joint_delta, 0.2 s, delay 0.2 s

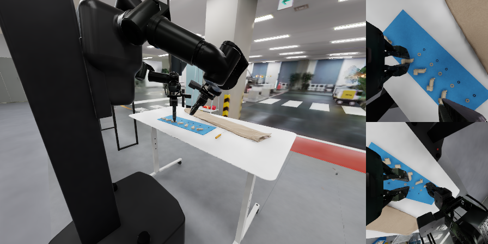R joints -46 -53 63 -98 -3 -9 58, 404 -89 105, -4 64 -77, 81 47 34, 18. L joints -66 22 -81 -77 124 74 60, 374 56 25, 0 0 -100, -67 -74 0, 15. Camera -281 -703 361, 66 67 -33, 71 -70 0

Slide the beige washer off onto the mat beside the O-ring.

R500500500500500500500502 L498498499501503499502515
